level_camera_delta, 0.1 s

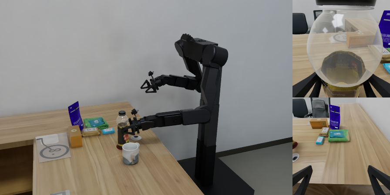R -13 678 2029, -87 36 -33, -35 1 94, 99. L -140 772 1570, -97 18 -18, -18 -1 98, 66. Camera 895, 0 34 94, 100 0 0

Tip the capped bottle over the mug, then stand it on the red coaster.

R500500500 L500502502500501498459
